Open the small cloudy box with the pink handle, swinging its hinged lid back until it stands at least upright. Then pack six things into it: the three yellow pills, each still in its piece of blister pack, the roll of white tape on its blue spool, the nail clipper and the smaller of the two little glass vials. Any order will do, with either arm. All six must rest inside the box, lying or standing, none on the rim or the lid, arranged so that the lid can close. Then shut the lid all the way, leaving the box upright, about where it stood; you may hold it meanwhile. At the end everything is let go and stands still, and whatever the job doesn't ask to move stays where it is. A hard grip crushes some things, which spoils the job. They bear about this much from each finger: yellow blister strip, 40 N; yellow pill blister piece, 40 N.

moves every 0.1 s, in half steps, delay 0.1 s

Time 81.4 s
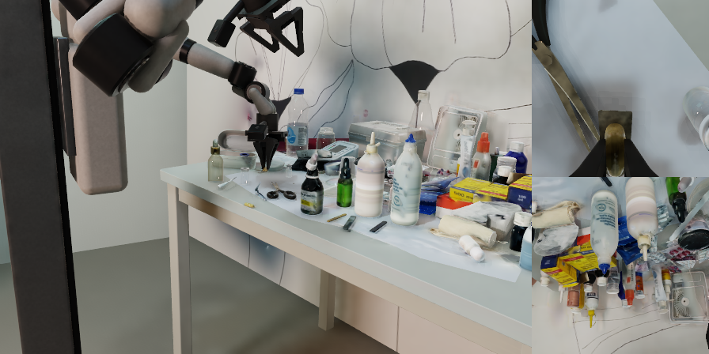C515 R509510498551582528456497590089e452509422 L498589594499599485404503526009e418499616

L485478578503500494500
L486478576503500494500
L482478573503502494500
L478476573503502494500
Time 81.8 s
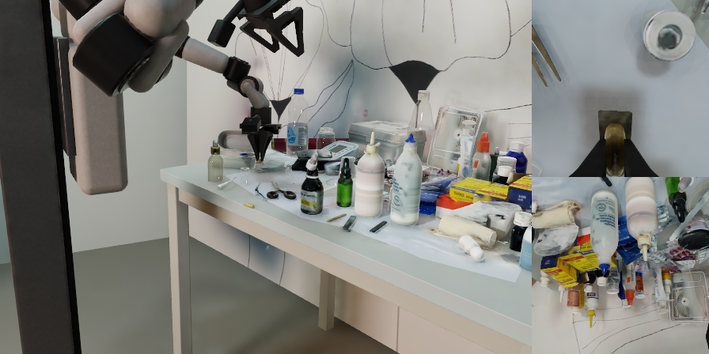C515 R509510498551582528456497590089e452509422 L494586608500599486404504527009e413496619

L475478572503500494500
L472478570503500494500
L465478566503502494500
L463480567503502494500
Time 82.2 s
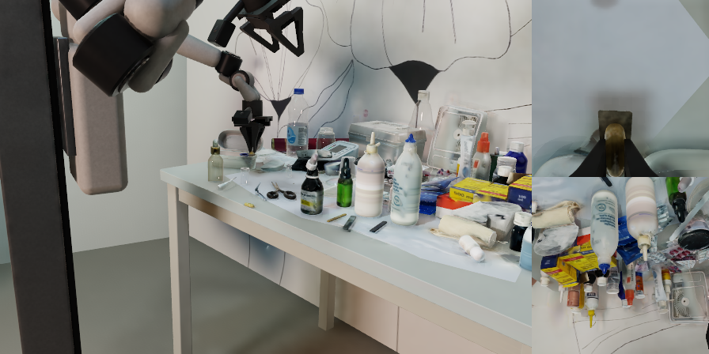C515 R509510498551582528456497590089e452509422 L488583620503599487404506527009e408492620

L460482569505500493500
L458484561503500494500
L459486551
L473488539502502495500
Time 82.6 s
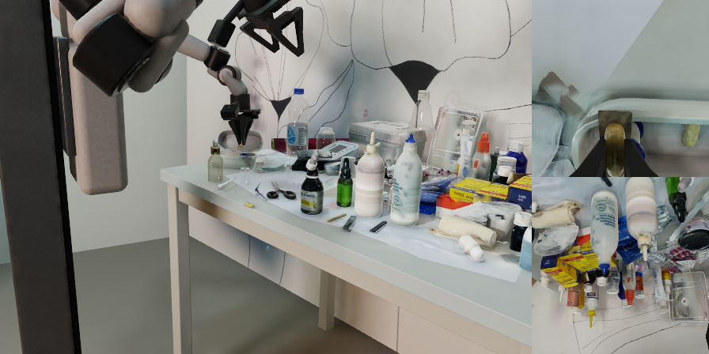C515 R509510498551582528456497590089e452509422 L480580632505599489404508527009e402489621

L479500529
L480508522
L481512519501500497500
L483508516
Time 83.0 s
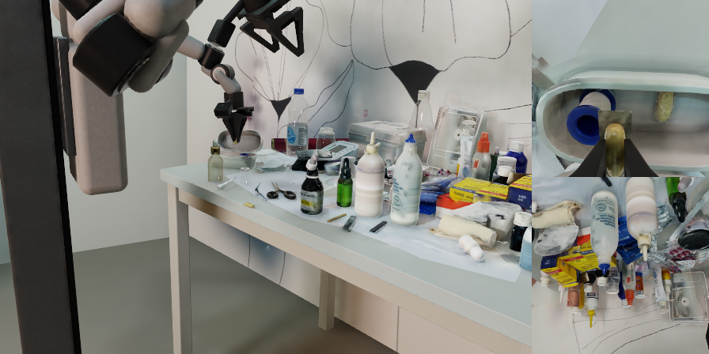C515 R509510498551582528456497590089e452509422 L477581637507599491404510528009e400488622

L487504514
L491504512
L492504511
L490504507
